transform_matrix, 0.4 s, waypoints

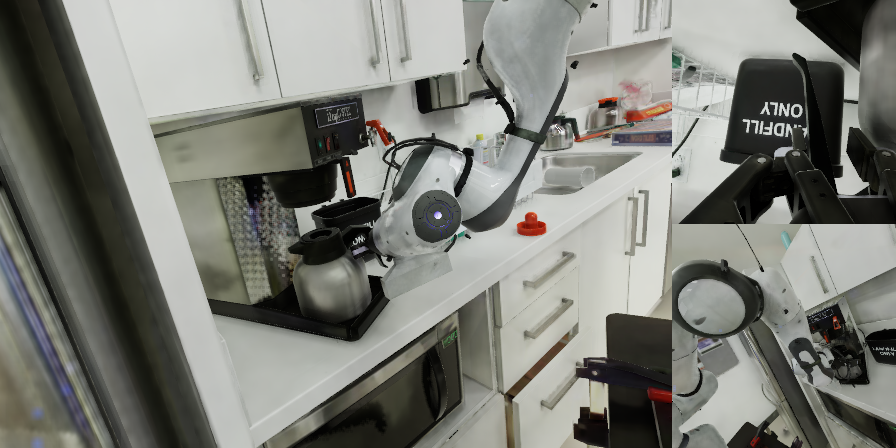R 607 -307 120, 67 -60 -43, 62 78 -11, 34. Camera 222 349 418, 56 -78 -29, -83 -53 -18
matrix: -0.399 0.621 0.675 0.607 0.195 0.776 -0.600 -0.307 -0.896 -0.108 -0.431 0.120; gripper: 0.034

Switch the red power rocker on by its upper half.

matrix: -0.434 0.535 0.725 0.550 0.209 0.843 -0.496 -0.265 -0.876 -0.064 -0.477 0.184; gripper: 0.025
